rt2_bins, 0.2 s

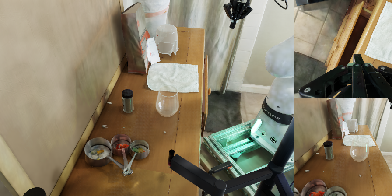R 367 -38 226, -7 19 -98, 21 96 17, 0. Camera -415 715 680, 70 -32 -64, -41 -91 0

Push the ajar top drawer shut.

0 131 124 112 132 124 128 254
